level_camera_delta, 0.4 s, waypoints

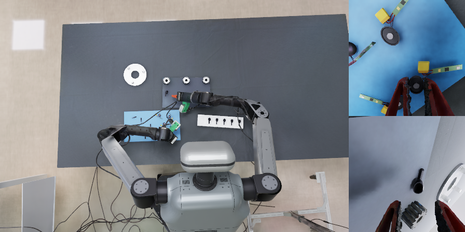R 9 1427 312, -70 68 22, -71 -69 -11, 27. L -29 1454 85, 10 99 8, 75 -3 -66, 12. Camera 1482, 0 99 13, 100 0 0

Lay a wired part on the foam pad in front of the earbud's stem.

R545495470493501481501 L497479547496448498488
